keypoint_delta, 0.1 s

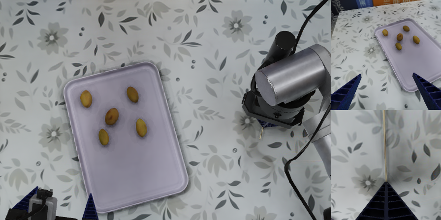R 217 1138 270, 0 100 0, 95 1 -31, 2. L -198 1047 108, 9 58 81, 99 2 -13, 103. Camera 1151, 0 97 26, 100 0 0

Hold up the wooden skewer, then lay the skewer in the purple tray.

R500500500504500499496500501
